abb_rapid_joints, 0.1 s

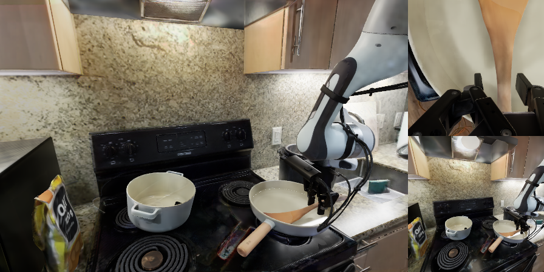R joints -26 8 1 -154 2 164 83, 372 -173 40, 0 1 -100, 95 -32 0, 46. Camera 11 438 464, 86 -44 -26, -46 -89 -3
MoveAbsJ [-26.4,7.7,1.5,-154.4,1.8,163.7,83.4], vmax, fine, tool0;
g_MoveTo 45.6;

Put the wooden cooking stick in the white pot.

MoveAbsJ [-26.3,9.0,1.4,-153.5,1.5,163.9,83.6], vmax, fine, tool0;
g_MoveTo 46.0;
